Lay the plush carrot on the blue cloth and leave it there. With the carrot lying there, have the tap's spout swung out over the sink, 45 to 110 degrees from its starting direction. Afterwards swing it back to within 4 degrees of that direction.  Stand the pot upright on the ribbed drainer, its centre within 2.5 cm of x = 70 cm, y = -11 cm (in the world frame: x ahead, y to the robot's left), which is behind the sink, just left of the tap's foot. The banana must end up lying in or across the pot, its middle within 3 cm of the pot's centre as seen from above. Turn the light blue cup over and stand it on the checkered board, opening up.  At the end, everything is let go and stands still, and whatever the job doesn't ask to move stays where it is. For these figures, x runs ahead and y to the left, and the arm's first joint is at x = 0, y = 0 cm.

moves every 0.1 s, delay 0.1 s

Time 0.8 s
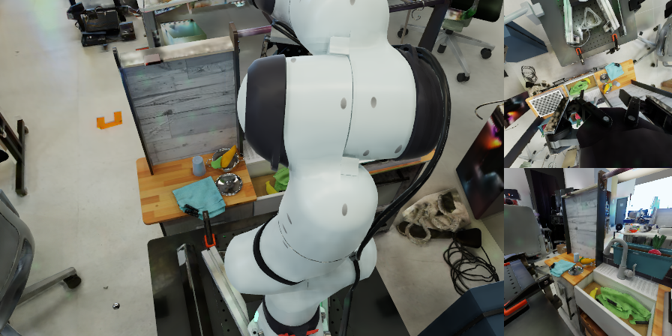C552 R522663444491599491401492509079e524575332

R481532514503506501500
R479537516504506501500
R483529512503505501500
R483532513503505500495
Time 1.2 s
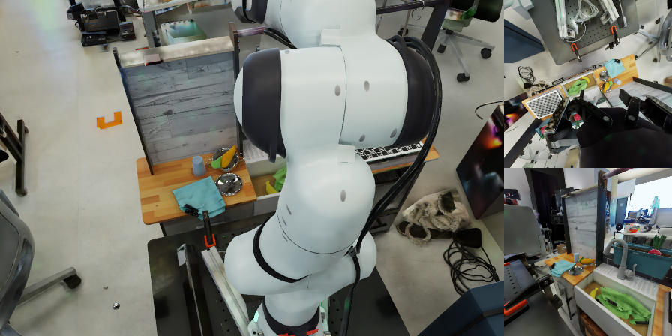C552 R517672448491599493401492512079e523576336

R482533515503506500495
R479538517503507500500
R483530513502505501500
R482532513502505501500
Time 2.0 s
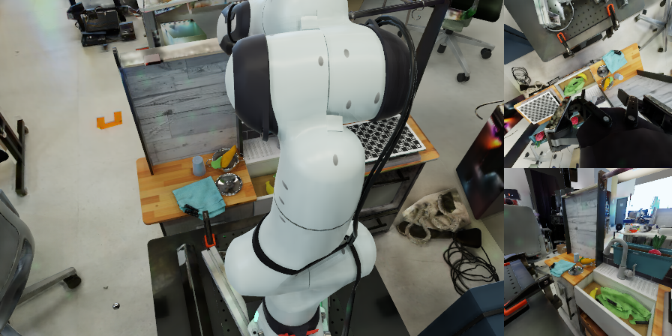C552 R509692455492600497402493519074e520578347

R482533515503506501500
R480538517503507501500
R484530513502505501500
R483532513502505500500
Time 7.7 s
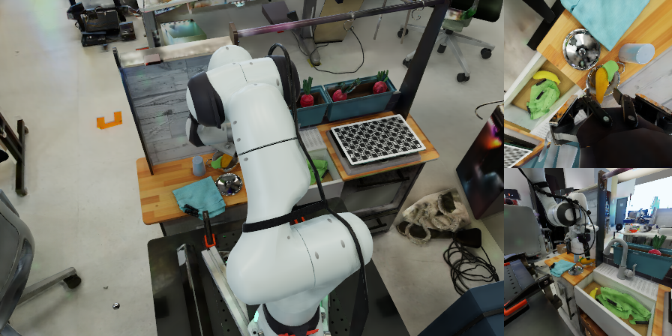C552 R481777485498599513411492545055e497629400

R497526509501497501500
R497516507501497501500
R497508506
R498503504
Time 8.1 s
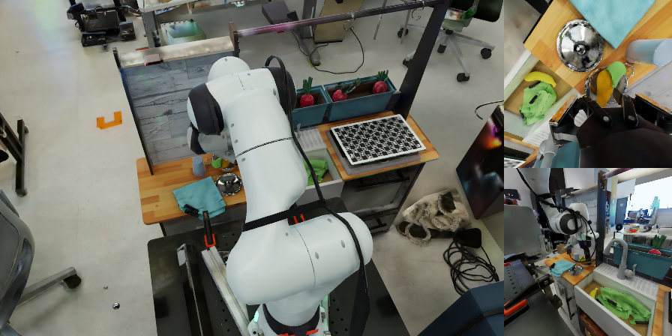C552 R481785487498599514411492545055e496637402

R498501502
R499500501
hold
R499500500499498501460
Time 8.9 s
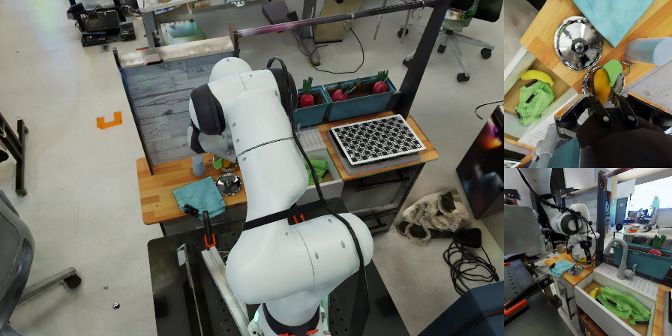C552 R480785488497599514410491543028e497638402

R500500499499500500477
R500500498499500499478
R500500498499500499478
hold
hold
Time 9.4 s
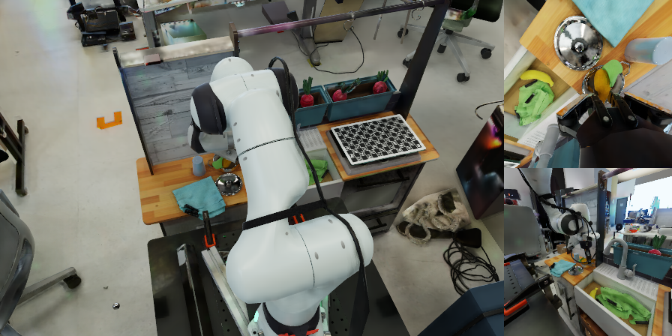C552 R480785488497599514410491543023e497638403

hold
hold
R501492498
R501485497
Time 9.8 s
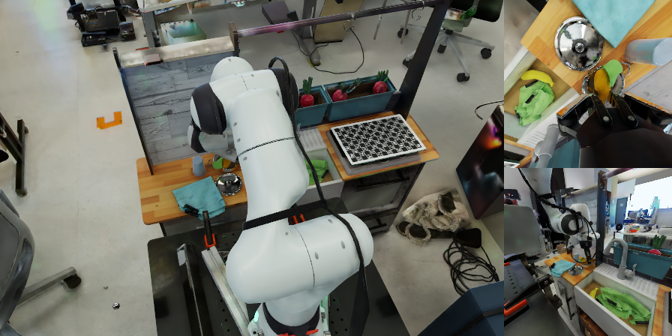C552 R480785487497599513410491543022e497637402

R498469490
R495455482
R488457469
R483465457
R482476451
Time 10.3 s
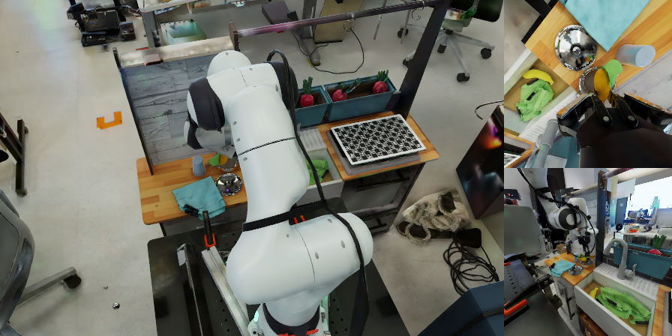C552 R477778486496599514409491541022e496632400

R481485449
R481490451502503499490
R482491455503503500490
R482491456503503500490
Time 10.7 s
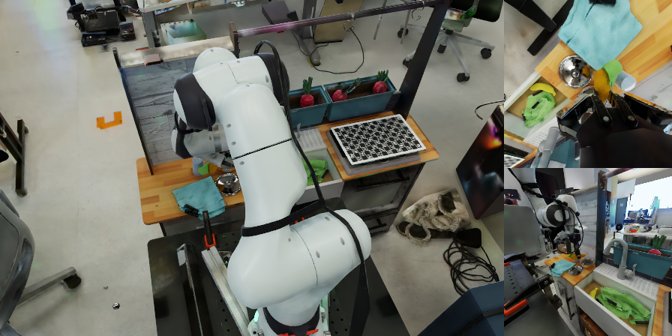C552 R468776473497599511409493540022e491625396

R481491456503504500490
R482490459503504500490
R483496462503504500490
R486501467503504500490
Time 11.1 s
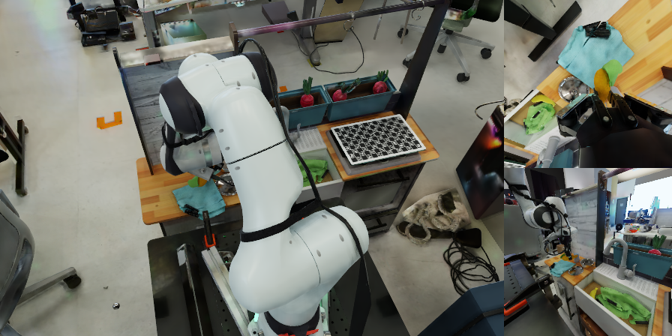C552 R460778461497599511408493540022e485623392

R491504474503504501490
R498508484503505501490
R503511493503505501490
R505514498503504501490
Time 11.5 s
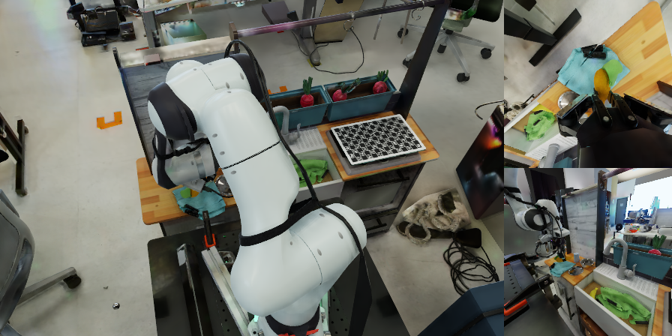C552 R455780452497599511408493540022e481623389

R504514501503504501490
R502510503503504501490
R500509505504504501490
R499508506504504502490
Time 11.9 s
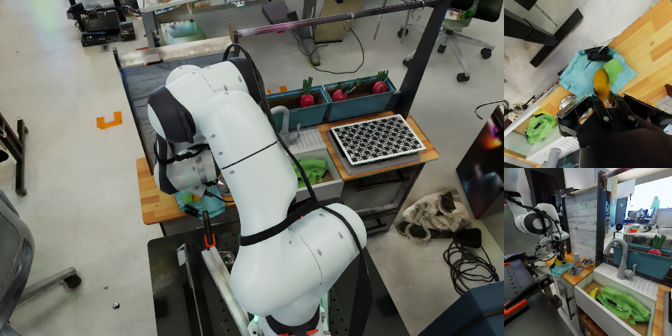C552 R457784451498599510408494540022e480625390

R499508506504504502490
R499509505503504502490
R499509505503504502490
R498507505503504502490
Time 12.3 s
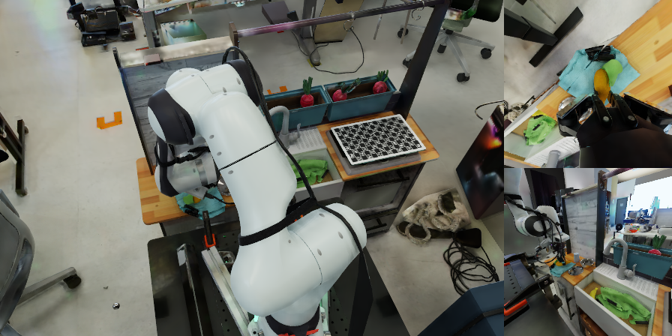C552 R457787451498599510408494540022e480628391

R498504505503504502490
R498501505503504502490
R498500505503504502490
R498499505503504502490
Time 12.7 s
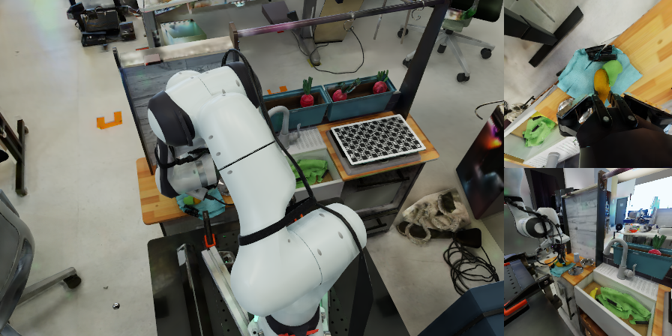C552 R457788451499599510408494540022e479629391

R499499504503504502490
R499500503503503502490
R500500501502502501490
hold
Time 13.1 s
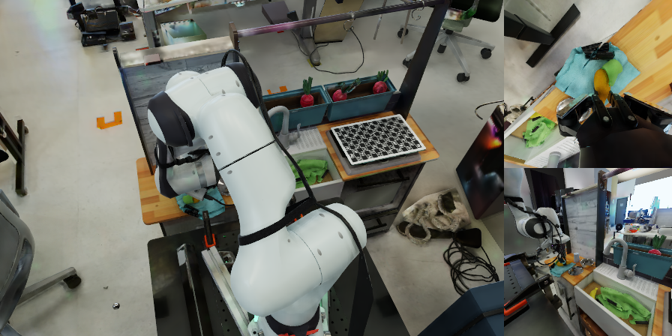C552 R456788453497599513410492542022e479629391

hold
hold
hold
R501499498
R501499498
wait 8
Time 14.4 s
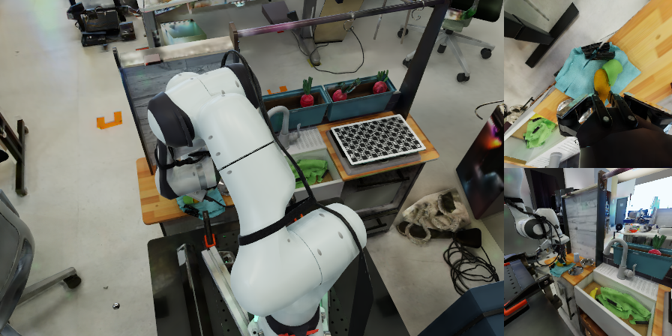C552 R457788452497599513410492543022e479630391

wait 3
R500498500500500500532
R500499501500500500533
R500499501500500500532
R500499501500500500523
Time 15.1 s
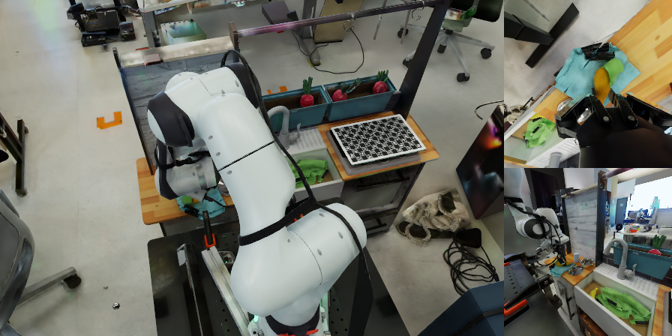C552 R456788452497599514410492543035e479630391

R500500500500500500514
R501500500500500500505
hold
hold
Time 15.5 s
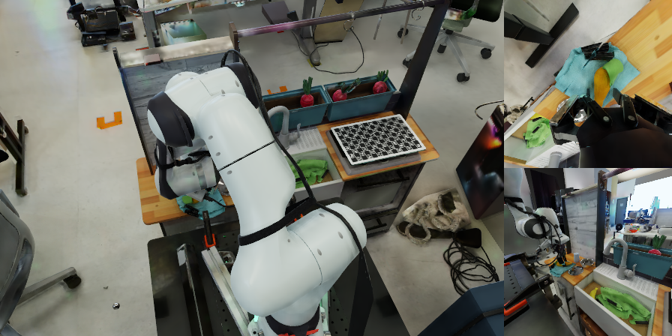C552 R456788452497599514410492543054e479629391

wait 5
R500490499
R501481498
R507462501
R513446504
R528440515501499500488
R540440523500498499488
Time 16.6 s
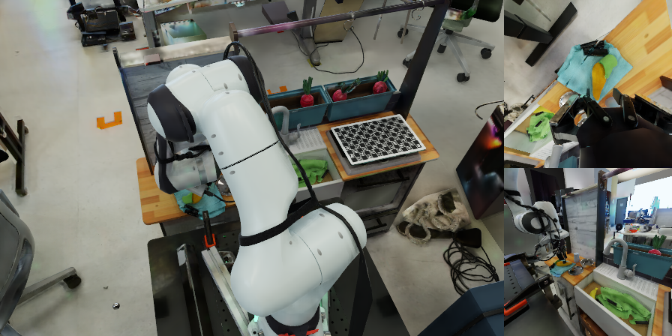C552 R458779454496599516410490543052e482623389

R550444530500497499483
R555449534500497499492
R555452536500496499484
R553453536500495499492
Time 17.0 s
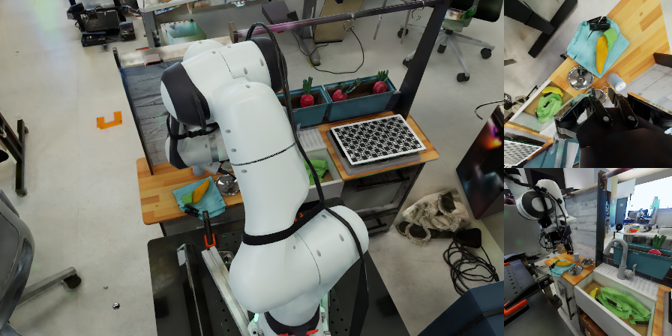C552 R471762465496598520411488544032e491611387

R550454536500495500485
R549454537500495500492
R547454539500495500485
R545454542501494500492
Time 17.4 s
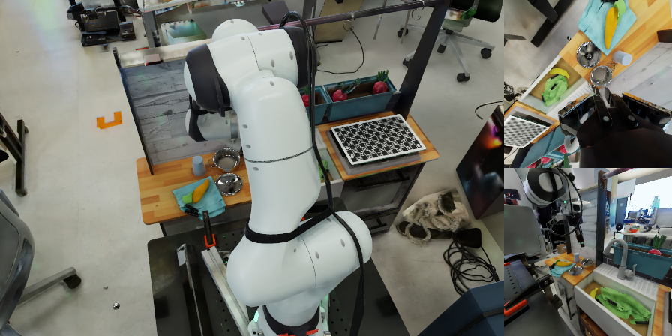C552 R487748476496597522411487543015e502604385

R538462541501494500488
R532471540500495500495
R526480537500495500500
R523489540500495500500
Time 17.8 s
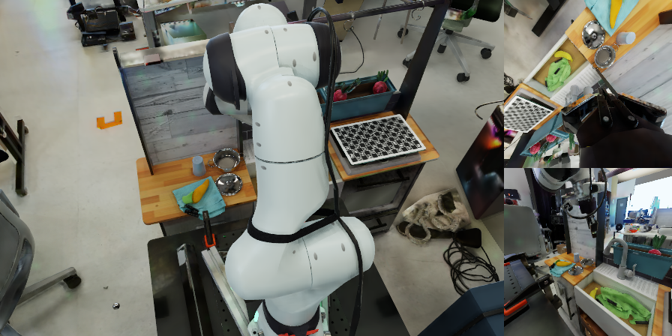C552 R500736487496597525410485542002e509600384

R522494543500495500500
R519500542499495500500
R519507546500496500490
R519512550500496500498
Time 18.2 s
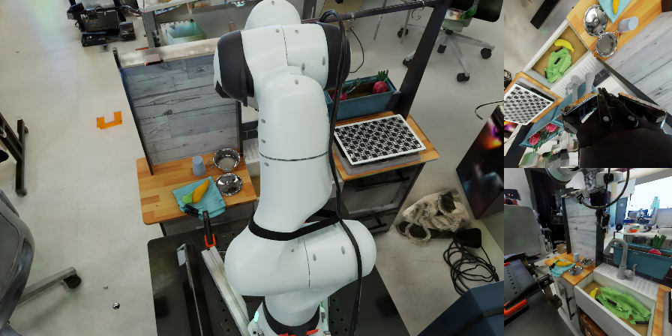C552 R508731496495596527410484540002e513601386

R515514545500496500498
R514522542499496500500
R513529538499496500500
R511535529499496500500
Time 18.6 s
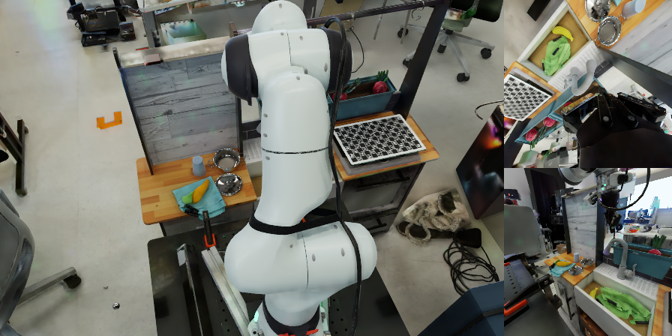C552 R513732506495596528410484539000e516607391

R510539521499496500500
R509532506499497500500
R508522496500497500500
R509512486501497500500
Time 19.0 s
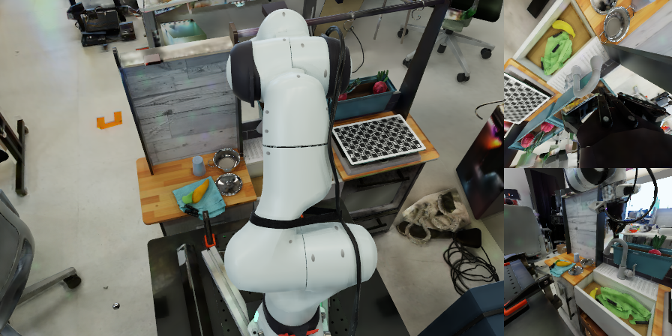C552 R517741508495596526409485539000e517613395

R510507477501497501500
R514505468
R518503463
R525502463
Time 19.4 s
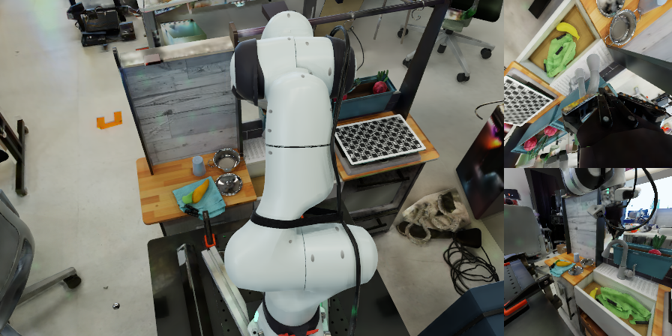C552 R520744503495596527409485538000e519612395

R527501467
R522501476
R521501483
R518501490
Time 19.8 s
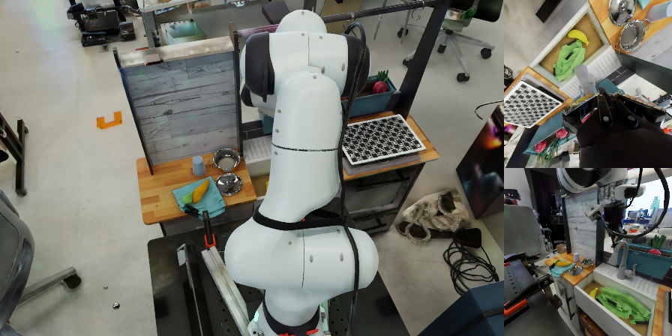C552 R527745494495596526409485538000e524608392

R517501494
R516501496
R513501498
R511500500
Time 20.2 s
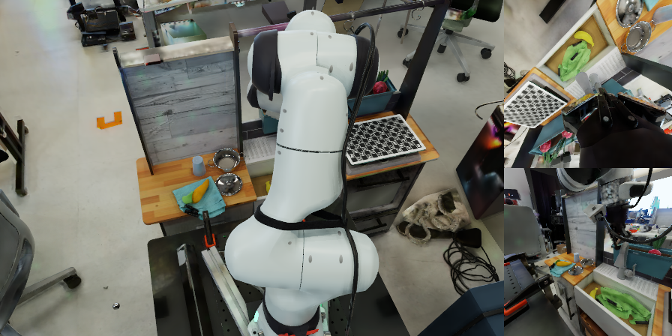C552 R533745492495596526409485538000e527607391

R509500502
R508500503
R509500504
R508500504
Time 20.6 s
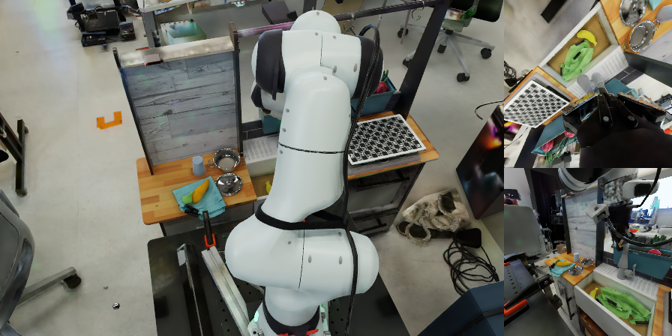C552 R536745491495596526409485538000e528607391

R506500504
R503500504
R501500504
R500500505
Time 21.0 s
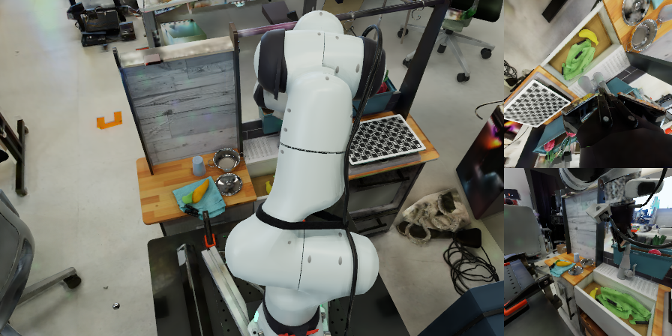C552 R537745491495596526409485538000e529607391

R501500505
R501500504
R501501504
R500501503
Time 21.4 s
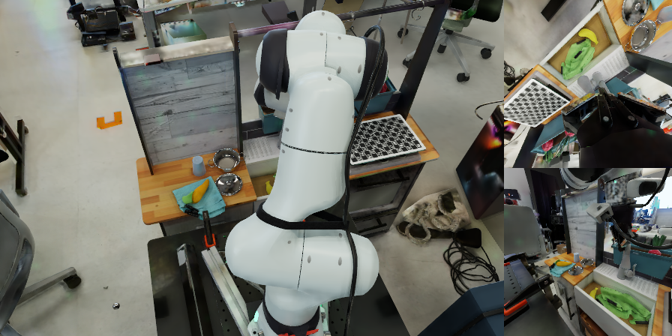C552 R537745491494596526408484537000e530607391

R500502503
R500502502
R500503502
R500503501
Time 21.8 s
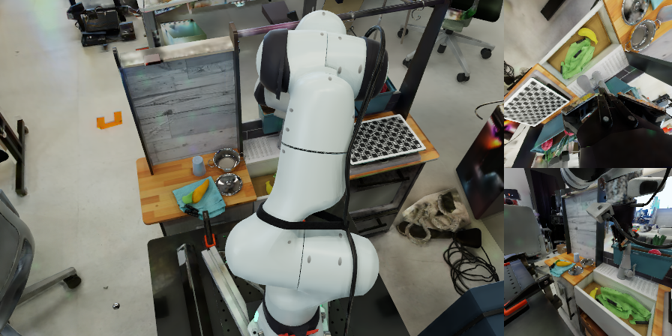C552 R537745492494596527408484536000e530607391

R500503501
R500503501
R500502501
hold
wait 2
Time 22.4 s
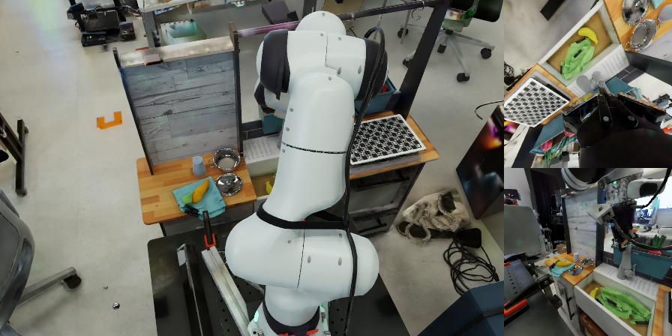C552 R537745492493596527408484536000e530608391

hold
R493498497500503500500
R486497494500505501500
R472496488500510502500
R462494481499514503500
R462493478499515503500
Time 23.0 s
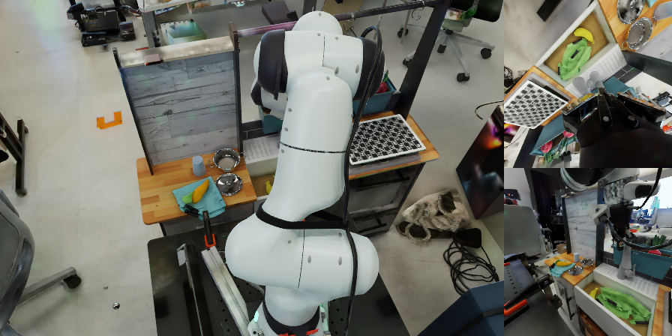C552 R533746493493596528410482540000e528607391

R461491473498516503514
R462488469498517503500
R462487467498519503500
R461489465498519504496
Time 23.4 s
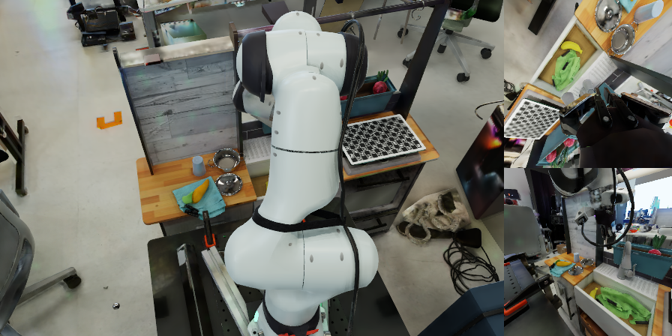C552 R520746489492596528417478552013e521606390

R460491463498520504494
R461493463498519504500
R463498465498520504505
R463503467499520504505
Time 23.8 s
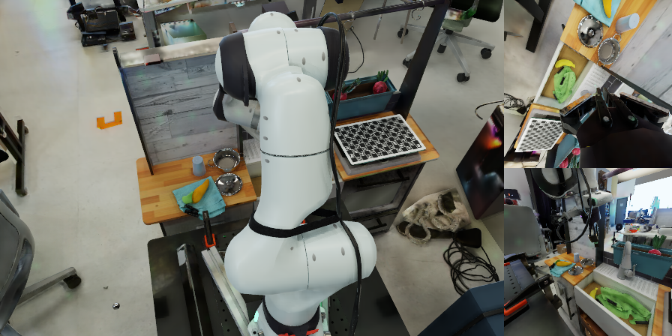C552 R507746482493596528428475565009e512603388

R466506470499520504500
R468513472499519504500
R470519475498519504500
R471525478498519504500
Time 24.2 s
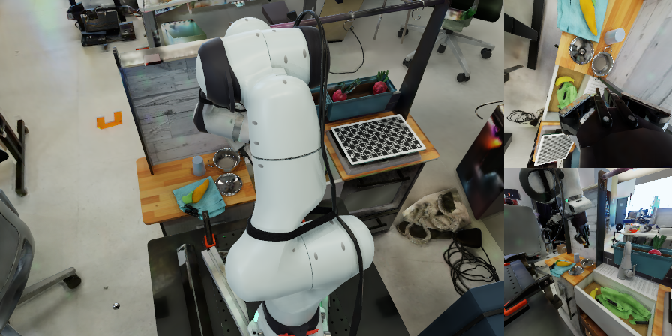C552 R494749475493596528442473577013e505604386

R472532483499520504509
R473537486499520504509
R474537491499519504506
R479536498499518504500
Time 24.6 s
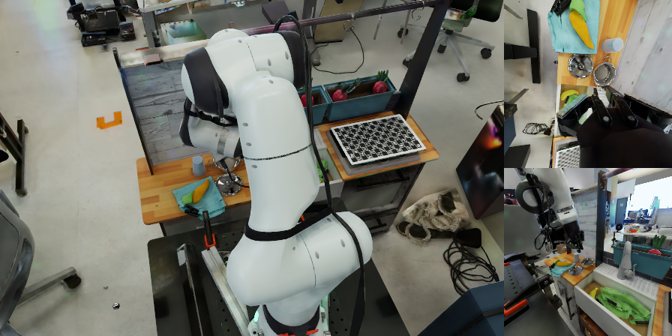C552 R486758469494596528457472586022e498608388

R485532504500516504500
R489528507500514503500
R492524507500512503500
R493519507500510503500
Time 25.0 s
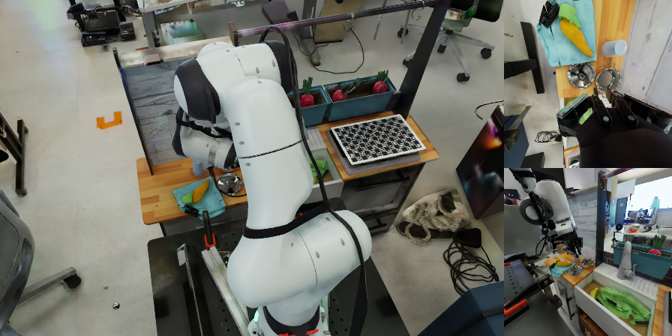C552 R482767469495596528470472591022e494616392

R493513506501508502500
R494510505501507502506
R495509504501506502506
R496509504500506502500
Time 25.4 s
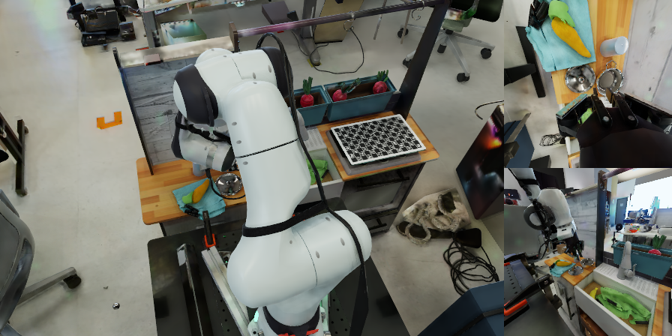C552 R481772470495596528476471593026e493620394

R496509504500506502500
R497509504500506502500
R497507503500505502500
R497505502500504502500
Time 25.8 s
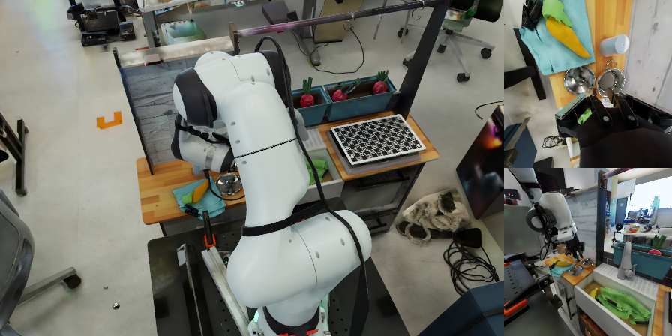C552 R481774471495596528479471594028e492623395

R497502502500504501500
R497500501500503501500
R497499501500503501500
R497499500
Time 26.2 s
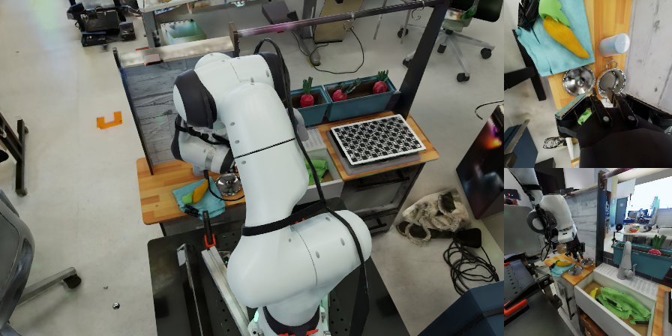C552 R480775471495596528481471594028e492624395

R498499500
R498499499
hold
hold
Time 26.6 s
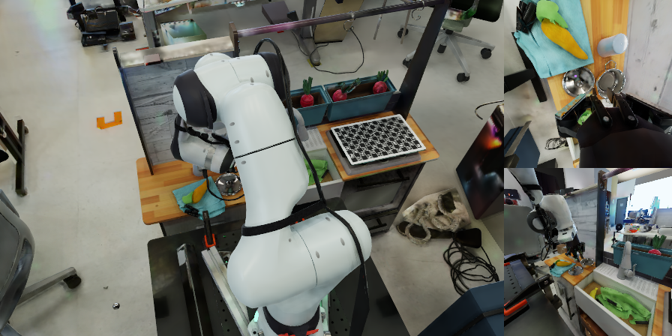C552 R480775472495596529483471594028e492624395

hold
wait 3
R503509502
R505518505
R504531509
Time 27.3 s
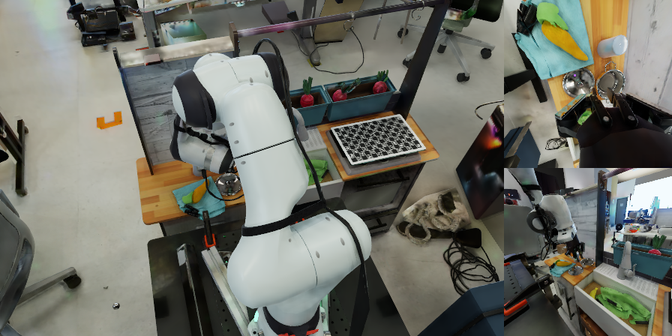C552 R479776471495596528483471594028e491625396

R504542513
R503539514
R501533514
R500522512
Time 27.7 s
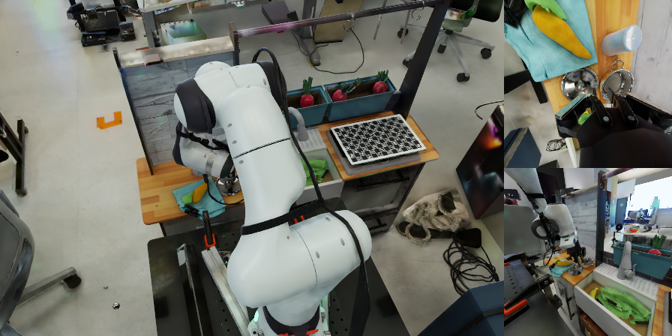C552 R481784472496596527484472595028e491631398

R499512511
R499505509
R499502507
R500501505
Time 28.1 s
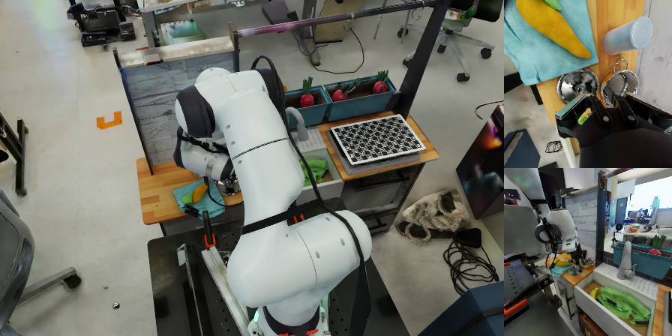C552 R480788474496596528484472595028e491636400

R501501504
R501501503501499501472
R500501501501499501472
R499501500500499501476
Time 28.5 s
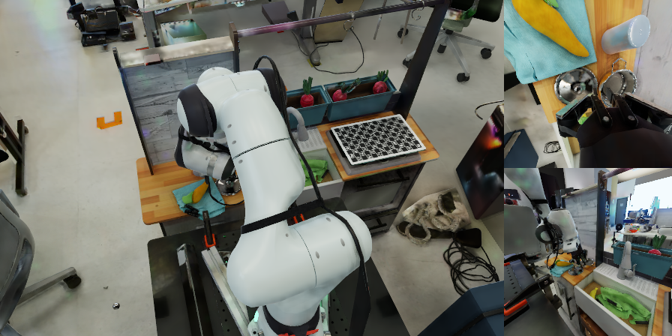C552 R481788475495596529483471594015e492636400

R499501499500499500485
R499500499500499500494
R498500499500499500494
R499500499500499500494
